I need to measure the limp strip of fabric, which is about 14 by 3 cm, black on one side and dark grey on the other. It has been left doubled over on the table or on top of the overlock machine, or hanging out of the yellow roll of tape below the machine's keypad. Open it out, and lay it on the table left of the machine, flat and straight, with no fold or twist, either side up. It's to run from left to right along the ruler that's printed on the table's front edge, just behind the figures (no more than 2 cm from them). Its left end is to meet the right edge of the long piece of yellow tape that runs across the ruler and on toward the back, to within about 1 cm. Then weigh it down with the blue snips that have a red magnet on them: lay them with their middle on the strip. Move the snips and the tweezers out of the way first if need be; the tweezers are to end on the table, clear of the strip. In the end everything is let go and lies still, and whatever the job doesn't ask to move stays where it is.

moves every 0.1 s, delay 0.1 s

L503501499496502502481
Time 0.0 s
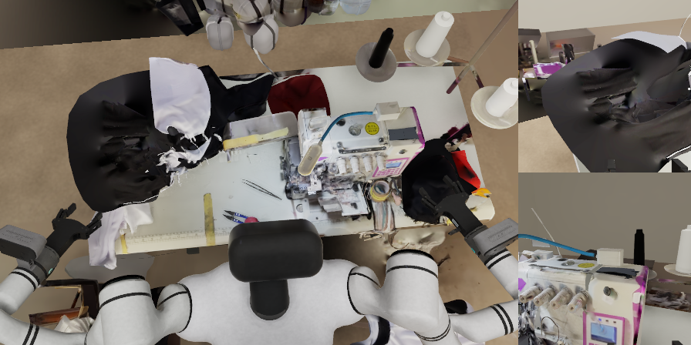C571 R608744328459529586590497544064e592726240 L397743311524557578596500471065e417724231

L507501498492504505481
L512501497486508509489
L516502496481510512500
L518501496477512515500e459466509
L519501495475514517500e452455519
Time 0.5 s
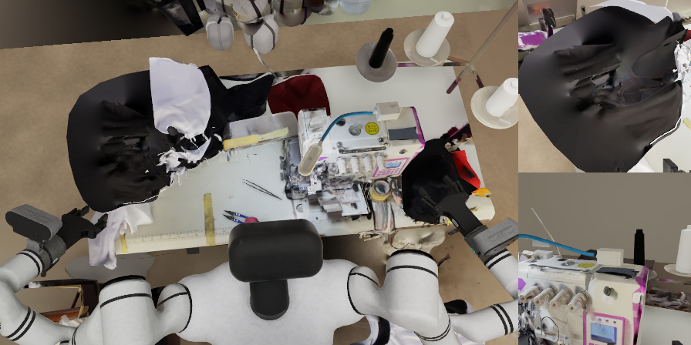C571 R608744328459529586590497544064e592726240 L404745309524577559592502461046e409718235

L518500494474515518500
L519500495474516518500
L519500498475516518500e472446571
L521500499475516518500e488446578
L530507503486512512500
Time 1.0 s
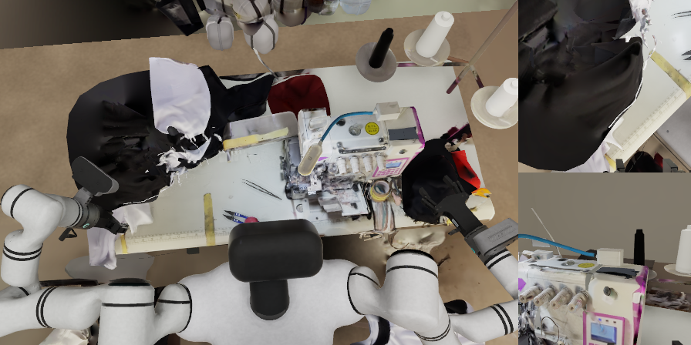C571 R608744328459529586590497544064e592726240 L416747305507599508579499438046e390696258

L540515508497509505500
L547527506500508500500
L549533507501507499500e516512527
L548537506501506499500e518513525
L544538507501506500500
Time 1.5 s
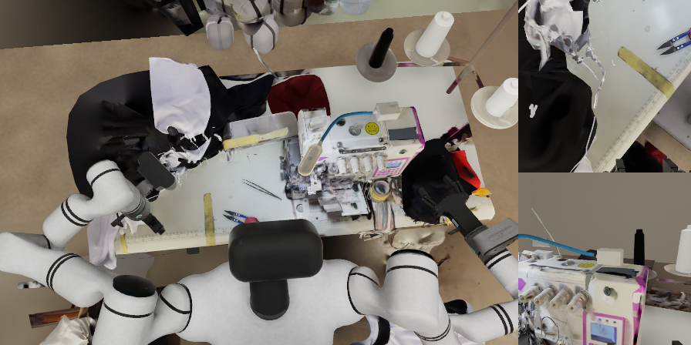C571 R608744328459529586590497544064e592726240 L436760307499600499570500428046e396696280

L539536505501505499500
L535532504501504499500
L524522502
L517514502
L507507502
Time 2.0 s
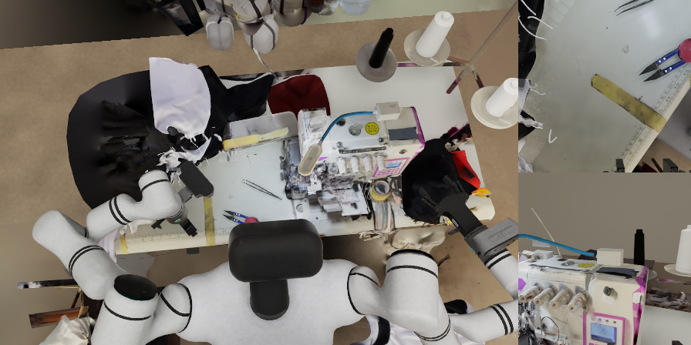C571 R608744328459529586590497544064e592726240 L452776309500600500565500424046e407706288

L503502501
hold
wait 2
L504501502500506500500
L508502504500512500500
L514504508500519499500
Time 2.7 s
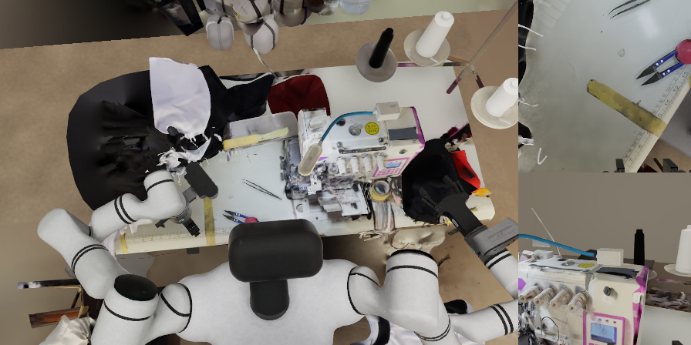C571 R608744328459529586590497544064e592726240 L454777309500600500560500420046e409707289

L517505511500525499500
L520505512500529500500
L523506513500533500500
L525506514500534500500
L524506513500533500500
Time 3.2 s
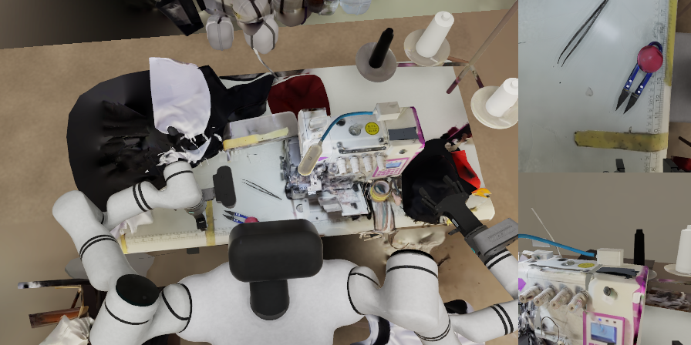C571 R608744328459529586590497544064e592726240 L463780316500600500511500401046e415705297

L522505511500529499500e519500512
L519505510500525499500e517501509
L513504507500517500500
L509502505500511500500
L505501502500506500500
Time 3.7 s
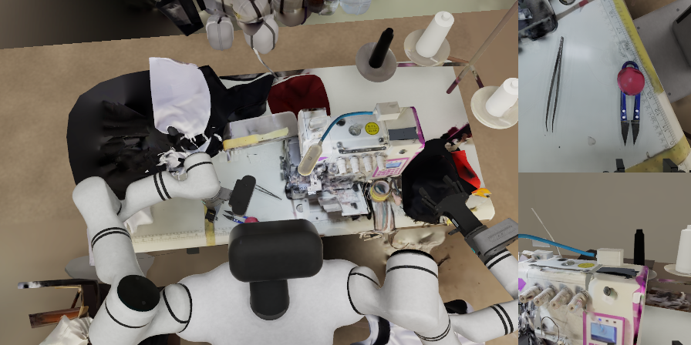C571 R608744328459529586590497544064e592726240 L472783321500600500467500406046e423704303

L502500500
hold
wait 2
L506504495
L513509491
L522515485500499499500
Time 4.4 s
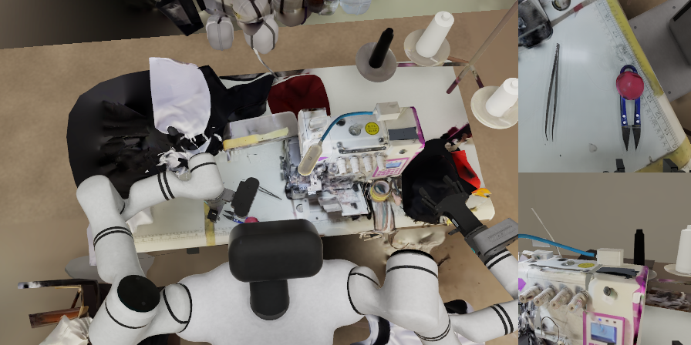C571 R608744328459529586590497544064e592726240 L474784320500600500464500407046e425704303

L528519482
L523518484
L517515488
L508514495
L504514497
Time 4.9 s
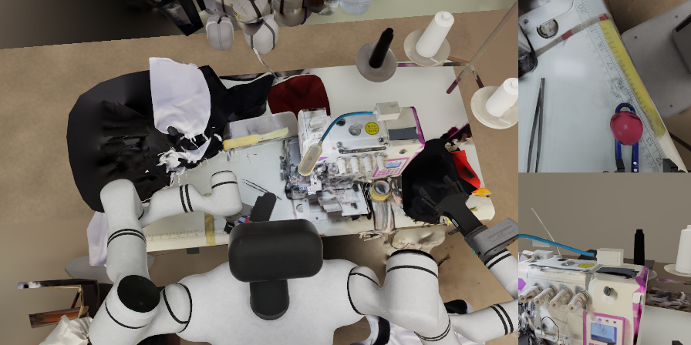C571 R608744328459529586590497544064e592726240 L484793314500600500465500406046e432710303

L500509500
L500503499
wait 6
L500503499
L500505499
L500500500
hold
hold
L499499500
L499498500
hold
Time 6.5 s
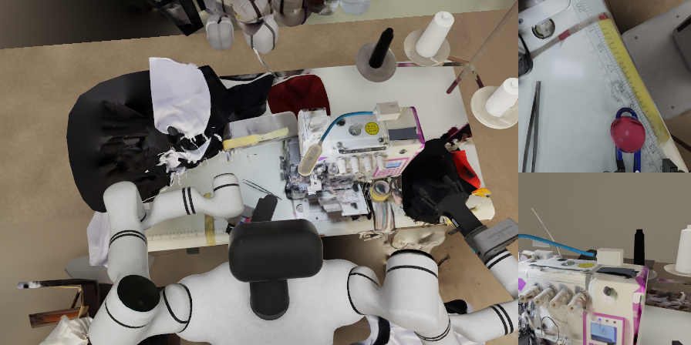C571 R608744328459529586590497544064e592726240 L485795314500600500465500406046e433712302

hold
L500498500
L500498500500500500460
L500499500500500500460
L499500500500500500467
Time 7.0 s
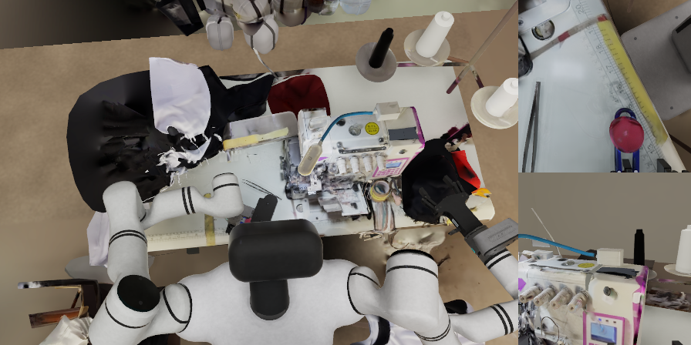C571 R608744328459529586590497544064e592726240 L485794313501600500465500406023e433711302

L500500500500500500487
hold
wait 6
L500492500500500500540
L499485500500500500540
L488481504501500501536
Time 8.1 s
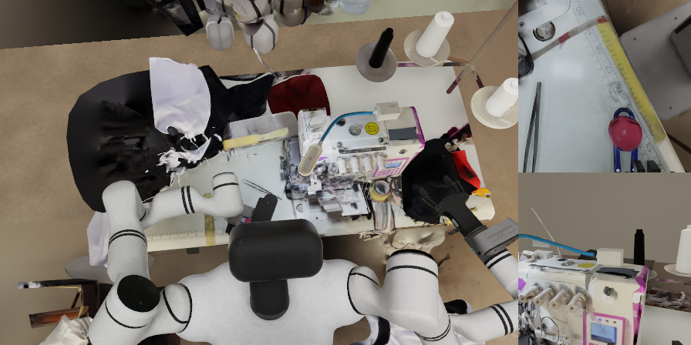C571 R608744328459529586590497544064e592726240 L485792313501600500465500406019e432711302

L477480508501500501517
L469484511500499501506
L466488510
L473492507
L481495505
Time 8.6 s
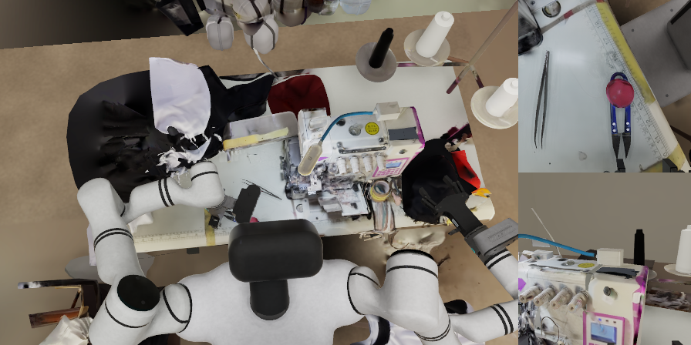C571 R608744328459529586590497544064e592726240 L473784317500600500465500406045e424705302

L491498502
L497499501
hold
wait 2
L507505498
L515509496
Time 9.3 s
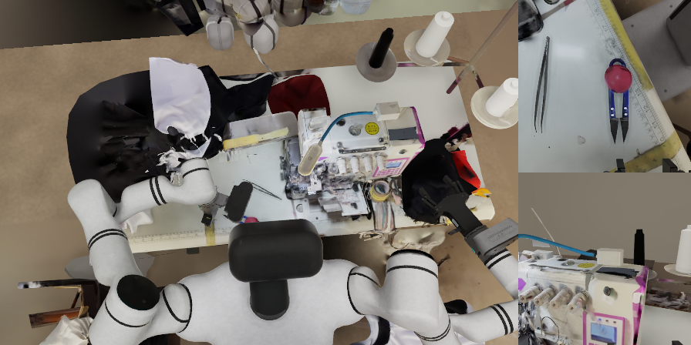C571 R608744328459529586590497544064e592726240 L470783318499600500465500406045e421704302

L528515493
L536519492
L532518492
L524516494
L512515497
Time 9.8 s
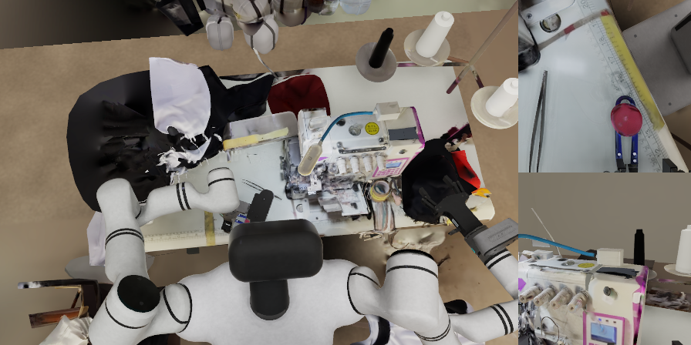C571 R608744328459529586590497544064e592726240 L483791315500600500466500406045e431709303

L505514498
L501508500
L501503499
L501502499
hold
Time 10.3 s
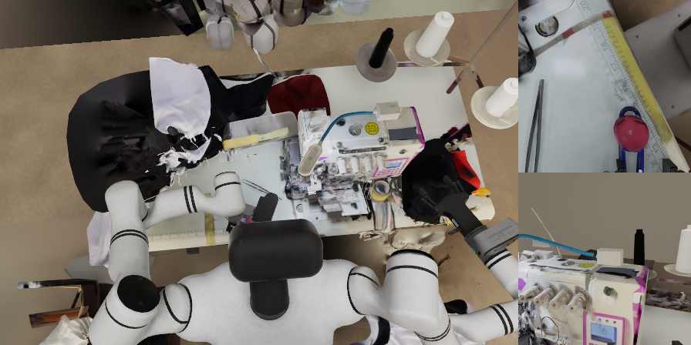C571 R608744328459529586590497544064e592726240 L485795314500600500465500406045e434711302

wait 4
L500503499
L500505499
L500500500
hold
hold
L500499499
L500498499
hold
hold
L499499501
L499499501500500500460
L500499500500500500460
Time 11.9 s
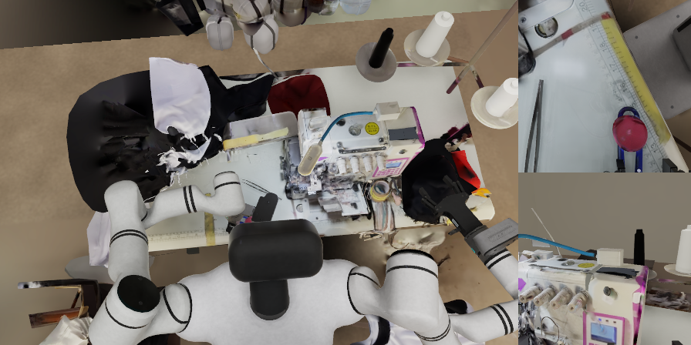C571 R608744328459529586590497544064e592726240 L485795314500600500465500406039e434711302

L500499500500500500468
L500500500500500500487
hold
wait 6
L500492500500500500540
L500485500500500500540
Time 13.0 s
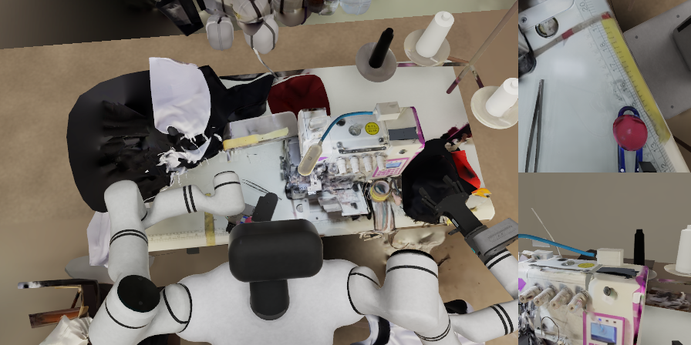C571 R608744328459529586590497544064e592726240 L485794314500600500465500406004e433711302

L490481504500500500536
L478480507500500500517
L469483510501499500506
L467488509
L473492507
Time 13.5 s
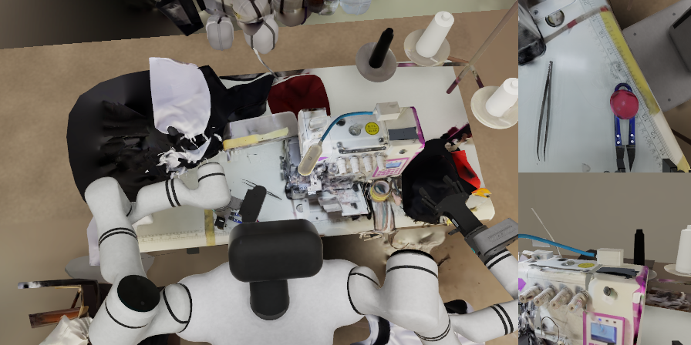C571 R608744328459529586590497544064e592726240 L476785317501600500465501406045e426706303

L481495505
L491497502
L498499500
hold
hold
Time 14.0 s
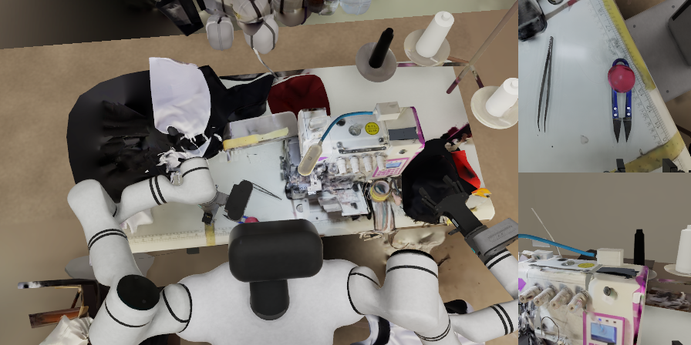C571 R608744328459529586590497544064e592726240 L470783319500600501466501406045e421704301

hold
L508505498
L516509495
L528515492
L536519490
L532517491
L523515493
